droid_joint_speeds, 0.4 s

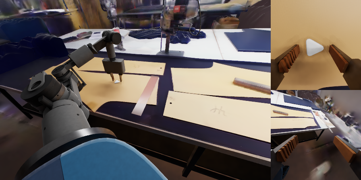R joints 82 1 -110 94 101 3, 337 -488 393, 90 0 -44, 14 -95 29, 68. L joints -20 7 -76 -88 104 -30, 345 698 28, 0 0 -100, 60 -80 0, 54. Base. Head 54 42. Camera 81 44 486, 41 66 -63, 81 -58 -8

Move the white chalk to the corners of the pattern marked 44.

[0.00, 0.00, 0.00, 0.00, 0.00, 0.00, 0.00, 0.05, -0.01, -0.02, -0.01, -0.05, -0.01, 0.21, 0.000, 0.000, 0.000, 0.00, 0.00]
